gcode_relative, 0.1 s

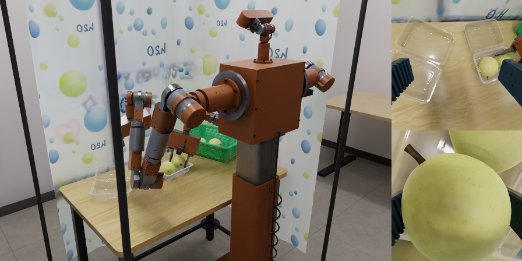R 493 22 50, 9 25 -96, 82 53 21, 76. L 474 284 251, 51 -28 -81, -19 -96 21, 88. Camera -779 960 802, 72 -60 -34, -64 -77 0

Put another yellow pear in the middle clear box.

T1 G91 G1 X0.3 Y0.1 Z-5.5 A0.0 B0.0 C0.0 S70.1
